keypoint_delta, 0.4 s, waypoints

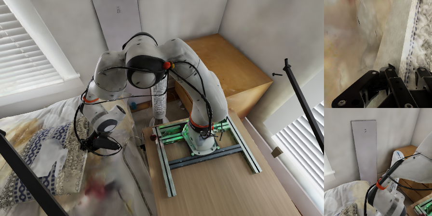R -444 835 283, -67 56 -49, -56 -82 -16, 25. Camera 958, 0 81 58, 100 0 0

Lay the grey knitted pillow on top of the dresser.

R460307499569536507583589513
